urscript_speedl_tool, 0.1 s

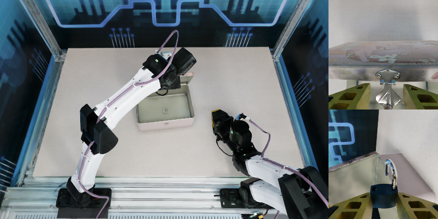R 188 842 463, -34 31 89, 14 95 -28, 23. L -12 731 547, -11 83 56, 99 4 12, 34. Camera 967, -1 86 50, 100 1 0

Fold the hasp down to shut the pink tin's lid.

speedl(in_tool([0.000, 0.000, 0.000, 0.00, 0.00, 0.00]), a=5) # right
rq_move(255) # right
speedl(in_tool([-0.012, 0.001, 0.010, 0.00, 0.07, 0.00]), a=5) # left
rq_move(159) # left
